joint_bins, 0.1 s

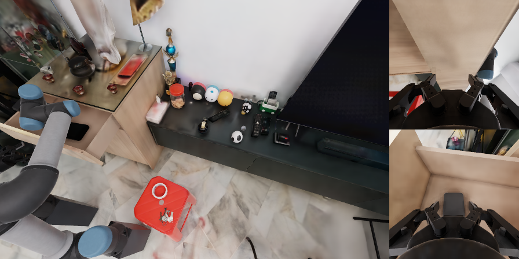R joints -146 -72 81 -112 -63 -63, 413 328 349, -9 49 -87, 98 17 -1, 79. L joints -162 -135 146 -18 -218 87, 255 266 346, 82 -57 7, -9 0 100, 85. Camera 174 -657 1122, 50 17 -85, 32 -95 0

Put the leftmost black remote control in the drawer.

128 128 117 139 128 128 237 128 128 128 128 128 128 255
